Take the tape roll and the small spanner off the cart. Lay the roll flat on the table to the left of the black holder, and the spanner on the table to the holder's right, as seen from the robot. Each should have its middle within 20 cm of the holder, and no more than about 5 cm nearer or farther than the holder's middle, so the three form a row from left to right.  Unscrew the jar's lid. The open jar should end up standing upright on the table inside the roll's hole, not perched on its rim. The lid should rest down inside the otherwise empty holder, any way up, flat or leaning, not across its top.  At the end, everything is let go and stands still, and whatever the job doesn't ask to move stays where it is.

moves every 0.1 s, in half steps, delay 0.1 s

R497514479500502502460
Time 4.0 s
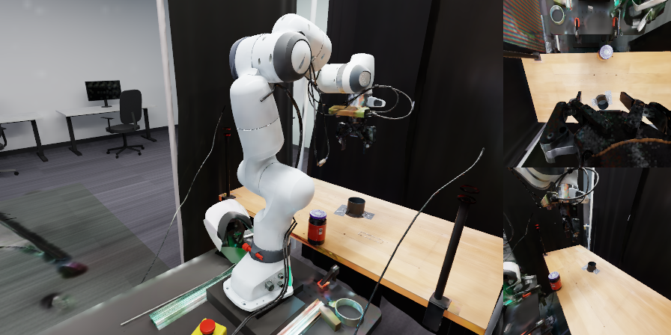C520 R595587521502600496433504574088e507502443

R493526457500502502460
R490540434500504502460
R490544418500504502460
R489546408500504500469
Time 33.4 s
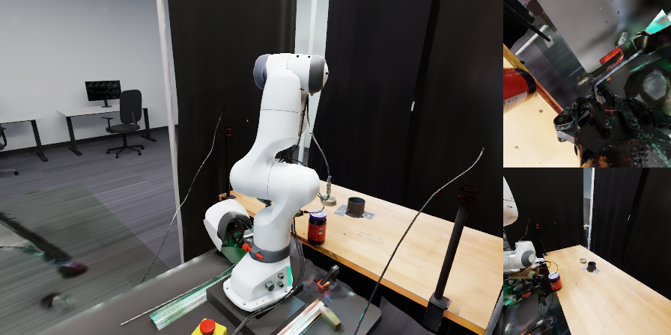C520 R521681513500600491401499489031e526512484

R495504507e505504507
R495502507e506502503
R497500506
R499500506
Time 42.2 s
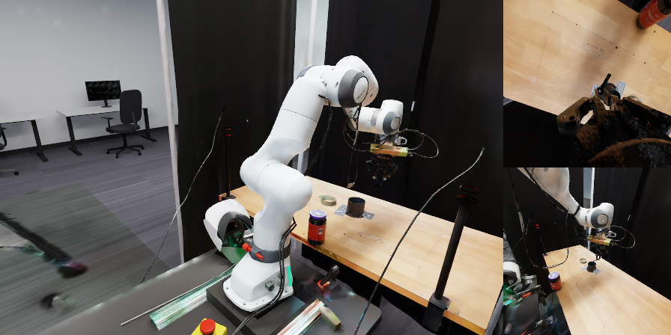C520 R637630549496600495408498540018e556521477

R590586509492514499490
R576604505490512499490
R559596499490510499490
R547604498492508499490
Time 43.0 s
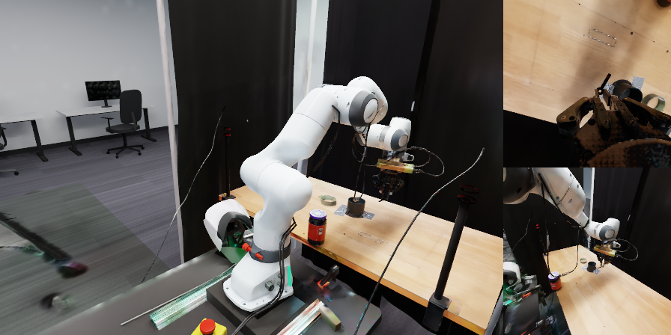C520 R646649551492600494411496544018e567536484

R533598494495506493490
R531598494495506493490
R531590494493506491490
R531584494493504491490
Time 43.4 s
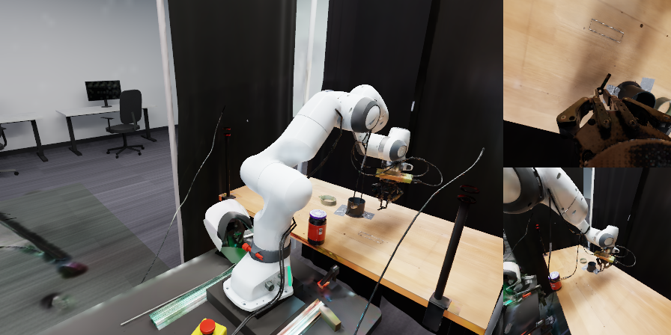C520 R647659551492600495411495545018e570540486

R531578492493504493490
R531564494493504493490
R531558492493504493490
R531556492493504491490
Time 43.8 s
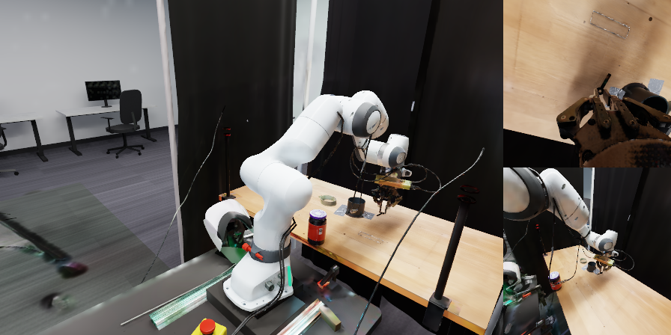C520 R647666551492600494411495545018e571544487

R529554492495504491490
R527554491495504493490
R525554491493504493490
R525554491493504493490
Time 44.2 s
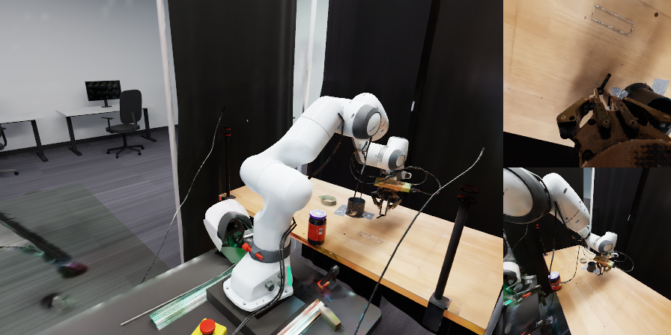C520 R647669552492600495411496545018e572545488

R527554491493504493490
R527550491493504493490
R528544489495504491490
R528540489495504491490
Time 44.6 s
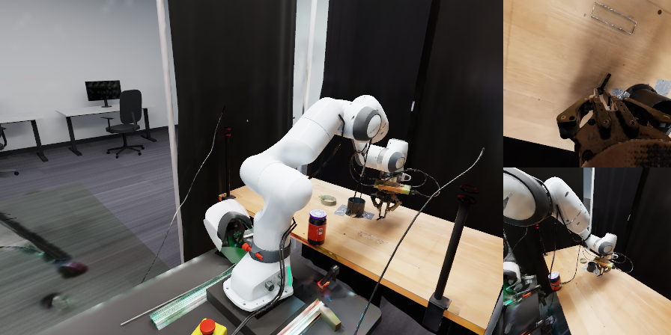C520 R647671552492600494411496545018e573547488

R528538489493504493490
R524536489493504493490
R524536489493504493490
R519532490495504495490
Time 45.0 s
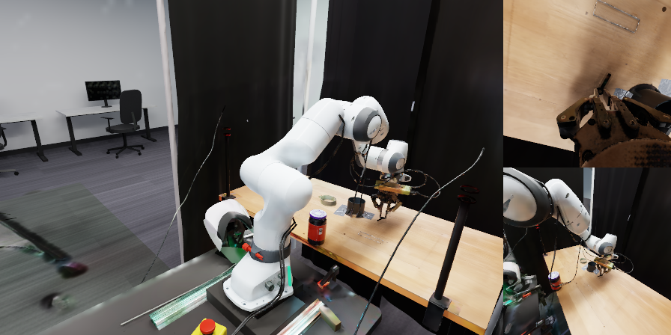C520 R648672551494600494411497545018e573548488

R515524496
R510512499
R506502503
R502494502
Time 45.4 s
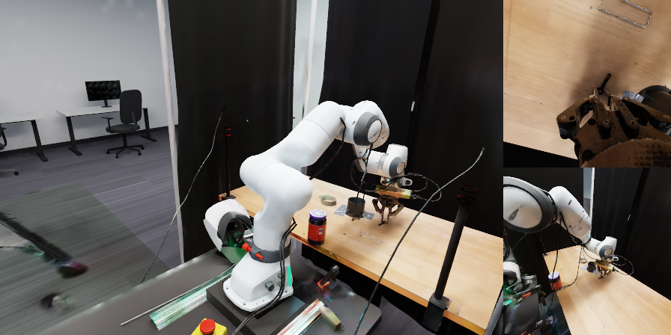C520 R650676550495600492412500547018e574551489

R498496500
R496496498
R496498498
R496498498
R496498498
R496498498
R496498498
R496498498
R496498498500500500540
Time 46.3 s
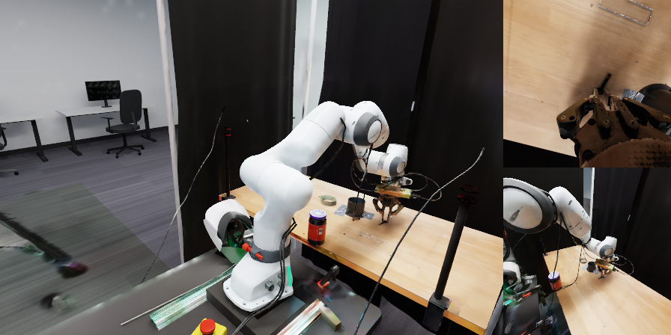C520 R651676551496600492412500547018e574551490

R496498498500500500540
R496498498500500500540
R496498498500500500540
R496498498500500500540
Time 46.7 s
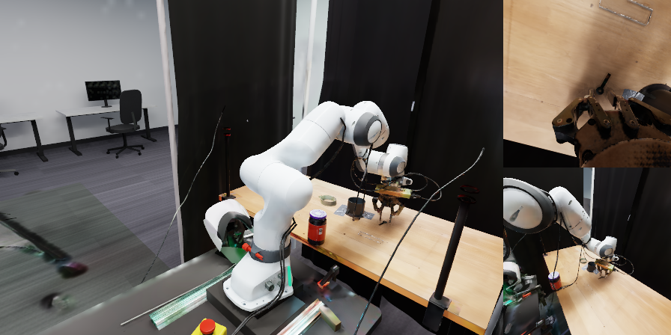C520 R651676551496600492412500547042e574551490

R496498498500500500540
R496496498500500500533
R496496498500500500524
R498496498500500500515
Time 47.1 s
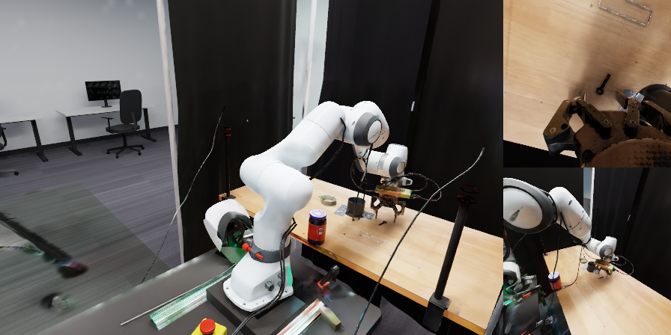C520 R651676551495600492412500547078e574551490

R498496498500500500505
hold
hold
hold
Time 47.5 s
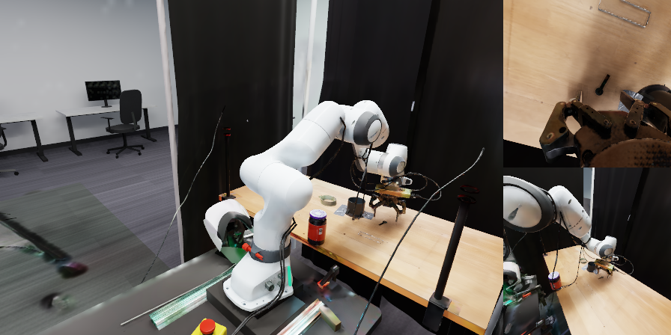C520 R650676550495600492412500547088e574551489

hold
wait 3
R502474502
R502450502
R486408496500502500500
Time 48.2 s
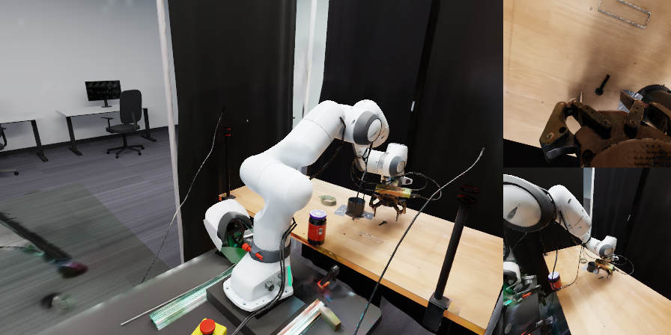C520 R651675551496600492412500547088e573549489

R469376486500506502500
R430376467500514502500
R393386454502520502500
R375420448501522504500
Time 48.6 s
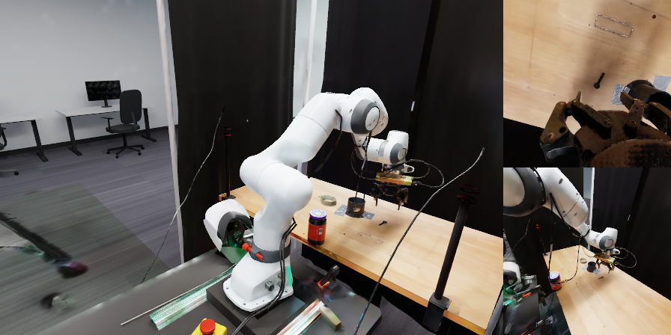C520 R649659549498600492413502550088e569539486

R373448448504522502500
R381466451504522500500
R412482463504516500500
R416482465506516501500
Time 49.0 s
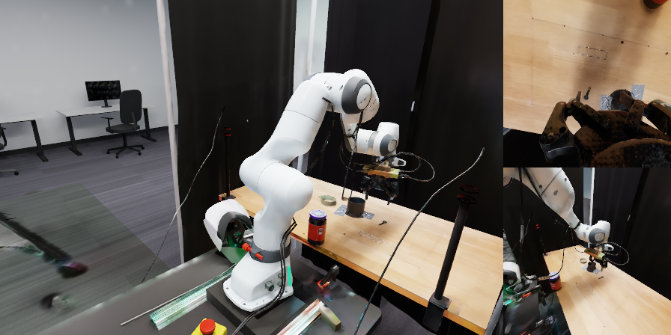C520 R633651542497600492419502558088e558525480

R417478470506518499500
R411474467506520499500
R428474477506516499500
R427472475506516499500
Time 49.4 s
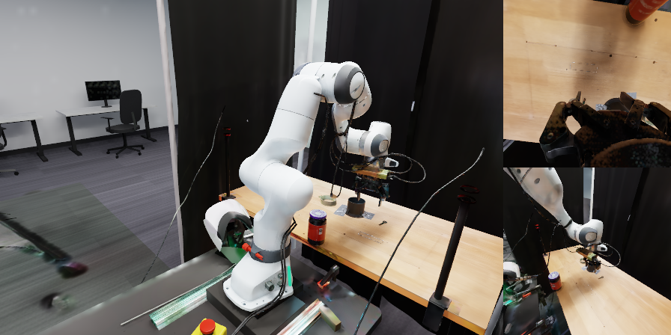C520 R621649536496600493424502565088e551517475

R423470474506516497500
R415470469506518497500
R430474479506516499500
R426472477506516499500
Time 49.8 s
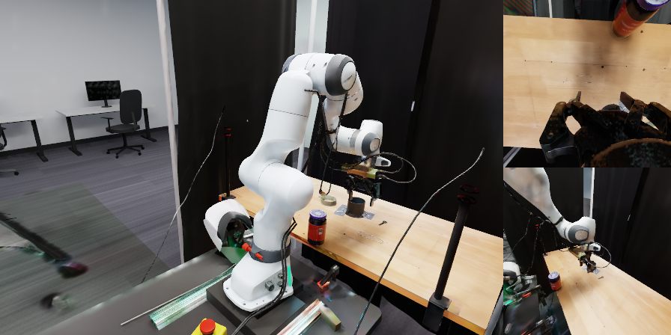C520 R611646531497600494429502570088e542511470

R424470477506518497500
R417470474506520497500
R432472481506516497500
R430470479506514497500
